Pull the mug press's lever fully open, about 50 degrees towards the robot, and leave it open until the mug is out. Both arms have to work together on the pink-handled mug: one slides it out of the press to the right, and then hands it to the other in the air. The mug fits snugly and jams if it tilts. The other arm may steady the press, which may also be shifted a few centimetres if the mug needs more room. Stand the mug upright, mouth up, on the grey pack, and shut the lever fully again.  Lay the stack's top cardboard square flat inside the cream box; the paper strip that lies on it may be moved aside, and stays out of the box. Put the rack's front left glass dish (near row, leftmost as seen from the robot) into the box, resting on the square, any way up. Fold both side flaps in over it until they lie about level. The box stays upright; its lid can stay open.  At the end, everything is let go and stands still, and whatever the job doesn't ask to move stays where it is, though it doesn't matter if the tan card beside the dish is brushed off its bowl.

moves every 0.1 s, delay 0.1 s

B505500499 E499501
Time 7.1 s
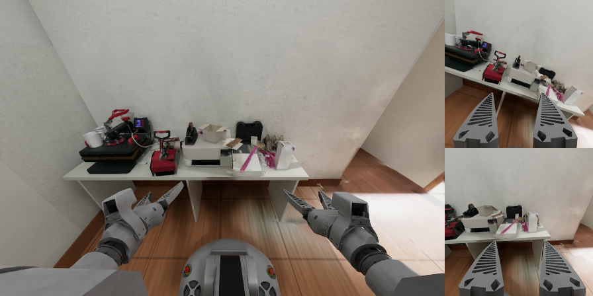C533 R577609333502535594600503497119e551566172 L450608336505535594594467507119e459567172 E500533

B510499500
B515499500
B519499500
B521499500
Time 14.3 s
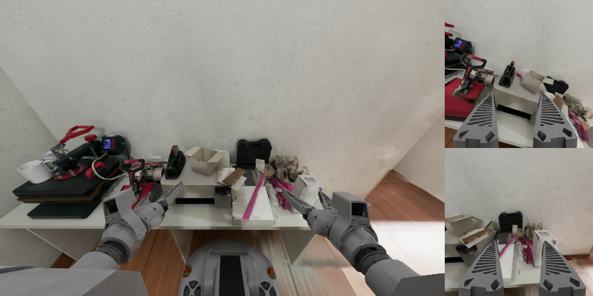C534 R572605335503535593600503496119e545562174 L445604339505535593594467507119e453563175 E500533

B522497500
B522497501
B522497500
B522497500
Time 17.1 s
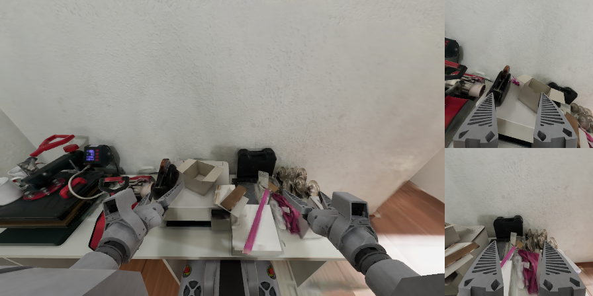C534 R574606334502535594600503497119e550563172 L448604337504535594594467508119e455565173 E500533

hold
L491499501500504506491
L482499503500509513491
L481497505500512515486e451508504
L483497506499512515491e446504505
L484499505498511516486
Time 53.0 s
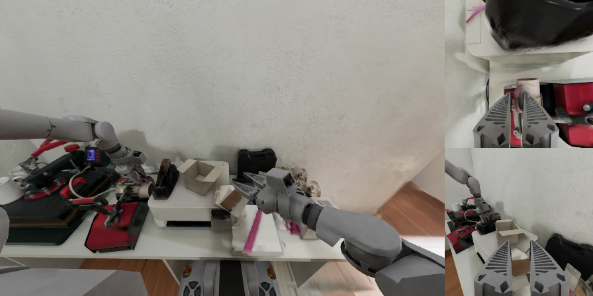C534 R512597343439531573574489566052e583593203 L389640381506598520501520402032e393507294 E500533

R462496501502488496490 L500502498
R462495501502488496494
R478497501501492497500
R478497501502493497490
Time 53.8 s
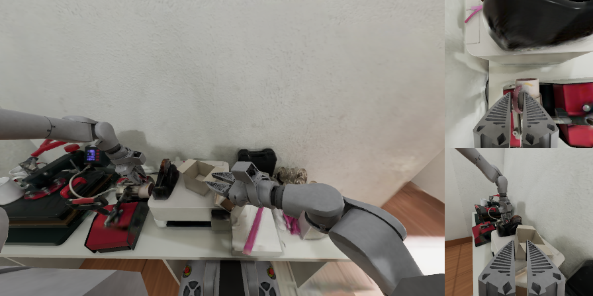C534 R487595342425535556553480583030e588601233 L389640381506598520501519402032e394507294 E500533

R470502498503491495490
R466501499504490494495
R480499502503494496500
R480499502504494496491
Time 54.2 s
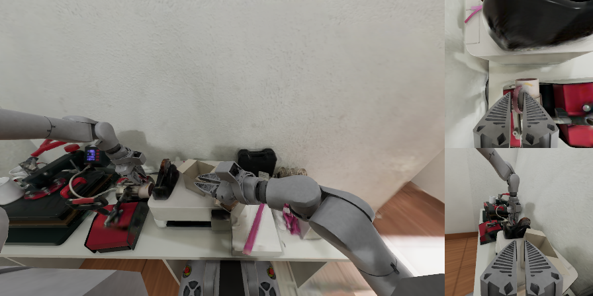C534 R476596340421538549542475587020e588602246 L389640381506598520501519402032e394507294 E500533

R471504497504492494491
R466503497505490493494
R480499502504494496500
R480499502504495497495
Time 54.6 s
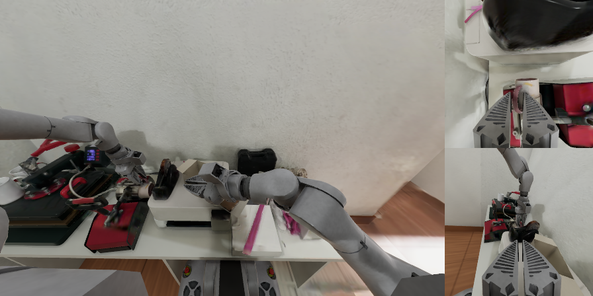C534 R465598338419541542530469590010e587601257 L389640381506598520501519402032e394507294 E500533

R470505496505493495495
R464504497506491494500
R479500502504495496506
R479501502505495496500
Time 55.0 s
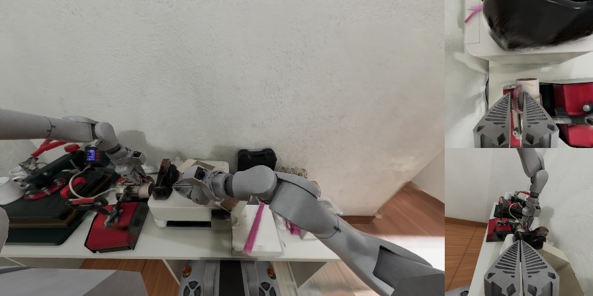C534 R454600337418545536519461590000e583599269 L389640381506598520501519402032e394507294 E500533

R471507497506493494500 Le503497503
R465507497507492493500 Le503497503
R478500500505495496500 L500497503
R479503501504495496500 L500498501
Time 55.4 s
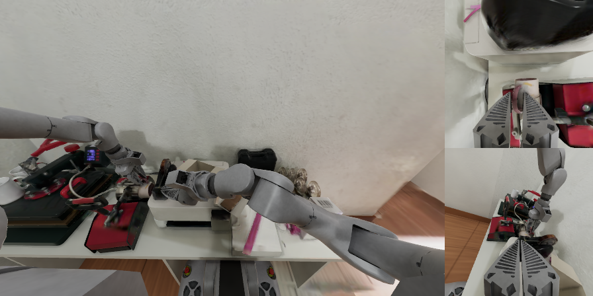C534 R443603335419548532508454589000e577596278 L390640381507598520501520402032e394506295 E500533

R471510498505494494500
R464510497507492494500
R477502499505495497500
R478505501505496497500
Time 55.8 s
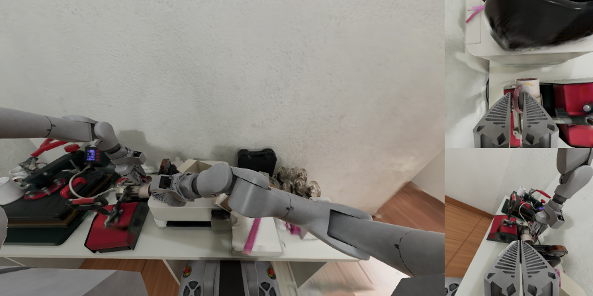C534 R433607334420552529497449586000e570593286 L389640381506598520501520402032e394506295 E500533

R472513499506495495500
R465515499507494493500
R477505501505496496500
R478506501505496497500
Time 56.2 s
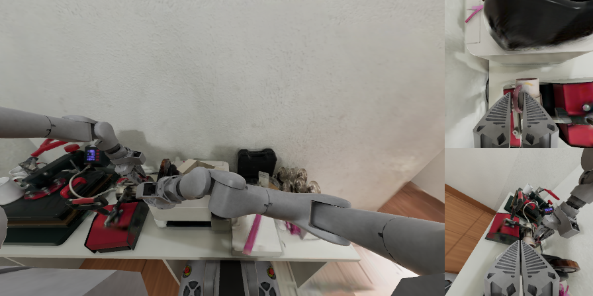C534 R423613334422556528488443582000e563590290 L389640381506598520501520402032e394506295 E500533

R474516501506496495500
R468519501506495494500
R478508502504497497500
R480510504504498497500
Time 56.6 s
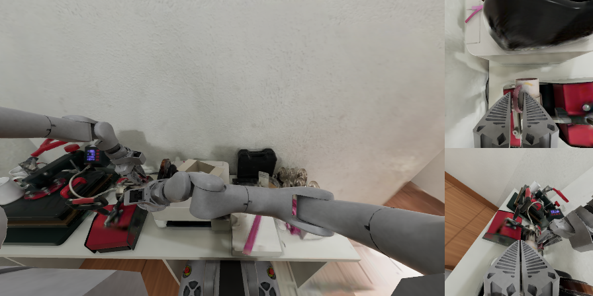C534 R414619335425560528480440577000e555587293 L389640381506598520501520402032e394506295 E500533

R476519504505498496500
R473520505506497496500
R480511503504498497500
R484509503503499498500
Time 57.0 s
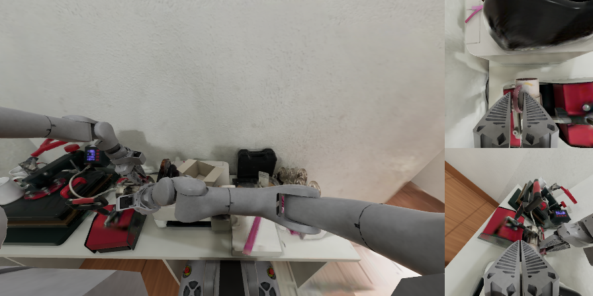C534 R406626336427562529476437574000e548586293 L389640381506598520501520402032e394506295 E500533

R485510504503499498500
R486511503503499498500
R488508503502499498500
R491506501
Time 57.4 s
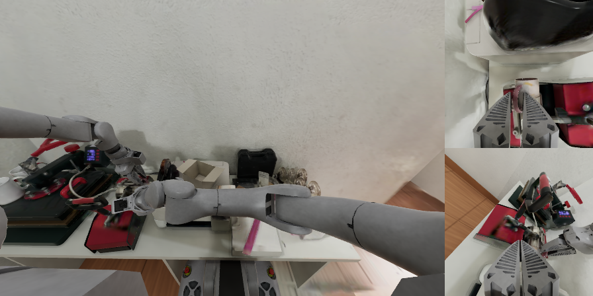C534 R401631338429564531473436571000e542584292 L389640381506598520501520402032e394506295 E500533

R492505501502499499500
R494505500
R494503501
R495503501
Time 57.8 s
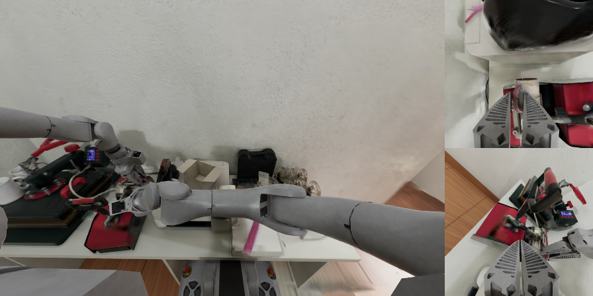C534 R399633339430564531472435571000e539583291 L389640381506598520501520402032e394506295 E500533

R495503500501499499500
R495504499
R495502499
R497501499
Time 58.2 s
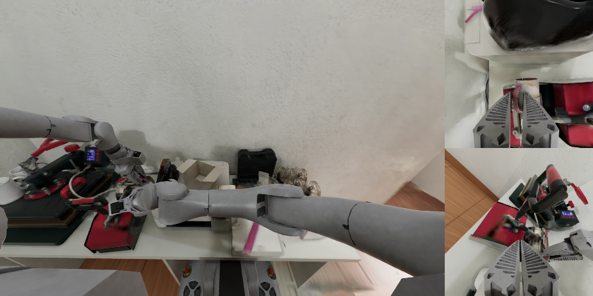C534 R397635340430565531471435570000e538583291 L389640381506598520501520402032e394506295 E500533

R499500498
R499500499
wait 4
R499502500
R498504501
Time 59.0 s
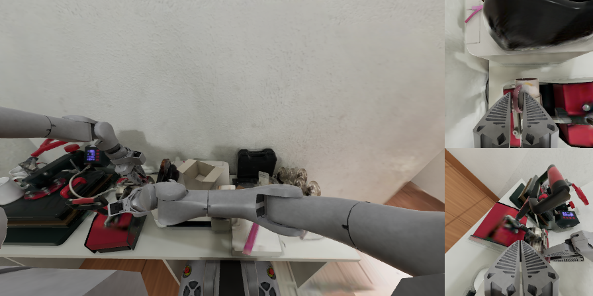C534 R397635339430565531470435570000e537583291 L389640381506598520501520402032e394506295 E500533

R498505502
R498505501
R497506500501500500500
R497506500
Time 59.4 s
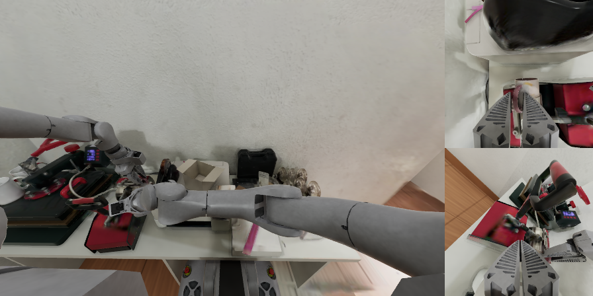C534 R396637340430564532470434569000e536583290 L389640381506598520501520402032e394506295 E500533

R497505500
R498505501
R498505501
R498506500
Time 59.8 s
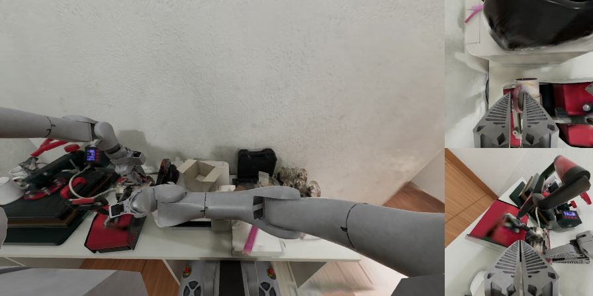C534 R396639341430564532470434569000e535583289 L389640381506598520501520402032e394506295 E500533

R497506500
R497505500
R498505500
R499506499
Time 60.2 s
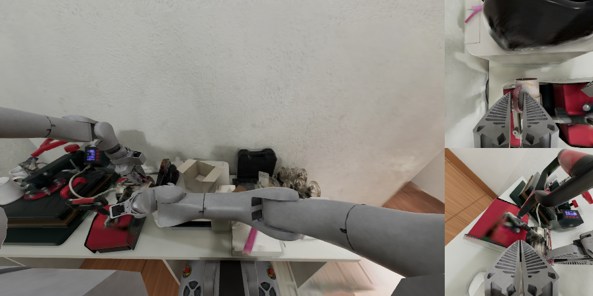C534 R395640342430564532470434569000e534583288 L389640381506598520501520402032e394506295 E500533

R499507499
R499506499
R499505499
R499506499
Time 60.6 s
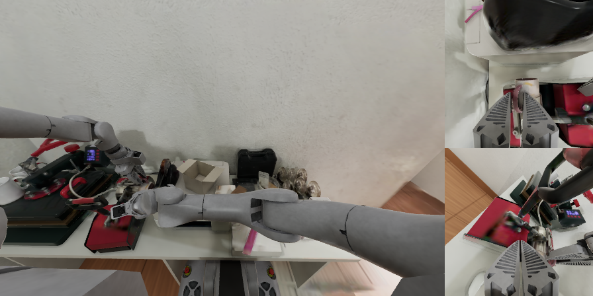C534 R394642342430564532470434569001e534583288 L389640381506598520501520402032e394506295 E500533

R500506499
R500500500
R500500500
hold
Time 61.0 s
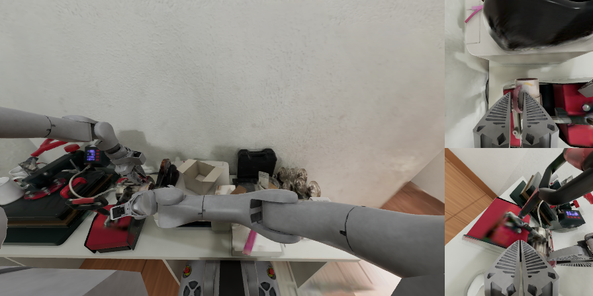C534 R394642342430564532470433568000e534583287 L389640381506598520501520402032e394506295 E500533

hold
hold
hold
hold
